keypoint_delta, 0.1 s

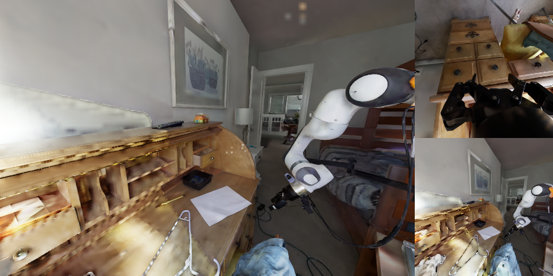R 366 542 668, -61 76 25, -52 -14 -84, 84. Camera 688, 0 21 98, 100 0 0

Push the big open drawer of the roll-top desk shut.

done
